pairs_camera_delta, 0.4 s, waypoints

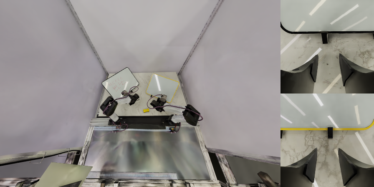R 249 109 958, 40 -39 83, 89 37 -25, 45. L -179 71 997, -59 -24 77, 71 -62 35, 46. Camera 949, -2 -50 -86

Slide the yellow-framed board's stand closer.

R: position x=+25 y=-17 z=+42 rotation rx=-0.3 ry=+0.0 rz=+0.1 grip=-7 | L: position x=-37 y=-7 z=+35 rotation rx=-0.5 ry=+0.0 rz=+0.3 grip=-7
